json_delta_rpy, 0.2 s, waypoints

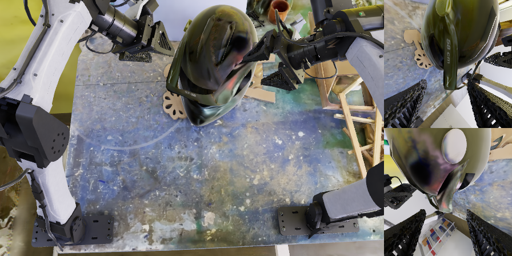R 309 -147 237, 13 71 -70, -36 -62 -69, 75. L 361 72 234, -4 -63 -78, -23 -75 62, 75. Camera -57 13 830, 37 -2 -93, -4 -100 0

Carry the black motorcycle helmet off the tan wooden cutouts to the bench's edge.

{"right": {"position": {"x": -2.3, "y": 7.3, "z": 1.5}, "rotation": {"roll": 2.0, "pitch": 1.5, "yaw": 0.5}, "grip": 0.78}, "left": {"position": {"x": -2.8, "y": -8.2, "z": -0.4}, "rotation": {"roll": -2.1, "pitch": 2.1, "yaw": -0.6}}}
